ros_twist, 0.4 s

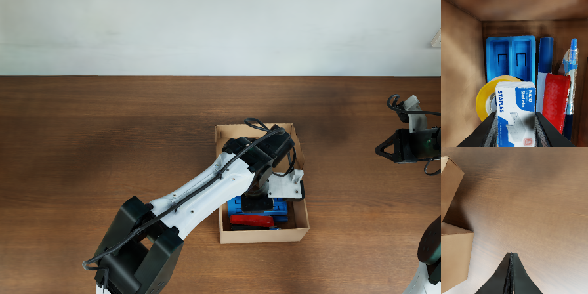R 431 -361 144, 32 48 -82, 20 -88 -43, 1. L 342 -89 73, 8 -22 -97, -100 -4 -7, 29. Camera 35 17 868, 49 -2 -87, -1 -100 2

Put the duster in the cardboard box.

right_twist: {linear: {x: 0.035, y: 0.061, z: -0.024}, angular: {x: 0.29, y: 0.39, z: -0.34}}
right_gripper: {position: 0.001}
left_twist: {linear: {x: 0.002, y: -0.001, z: 0.010}, angular: {x: 0.00, y: 0.00, z: -0.01}}
left_gripper: {position: 0.042}
